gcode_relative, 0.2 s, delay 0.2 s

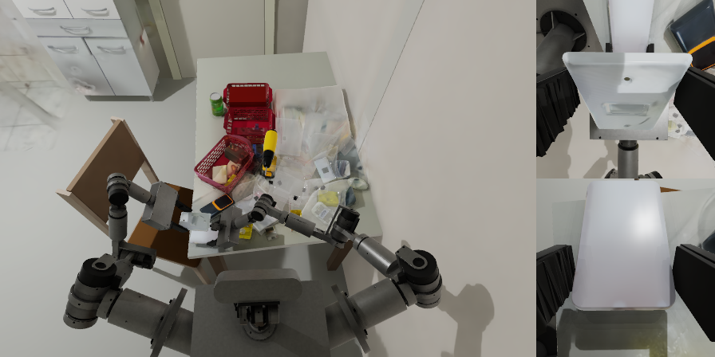R 331 188 43, 7 64 -76, 99 -11 0, 67. L 334 267 195, -5 -50 -87, 100 -10 0, 69. Camera -148 -11 1242, 53 -3 -85, -4 -100 1

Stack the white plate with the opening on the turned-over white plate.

T1 G91 G1 X-0.2 Y-0.6 Z-1.6 A0.0 B0.0 C0.0 S27.1
T2 G91 G1 X0.0 Y0.0 Z0.0 A0.0 B0.0 C0.0 S28.0
